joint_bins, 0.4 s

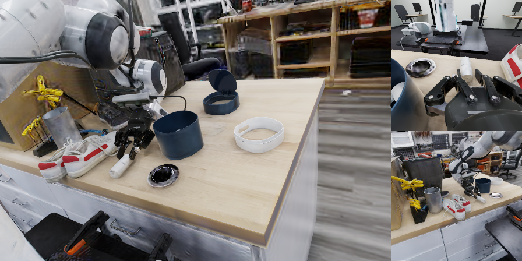R joints 7 70 19 -64 -5 65 15, 417 184 30, -91 -17 -37, -19 98 -1, 43. Camera -24 -415 431, 72 52 -47, 48 -85 -21

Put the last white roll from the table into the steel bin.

130 127 124 128 131 129 126 126
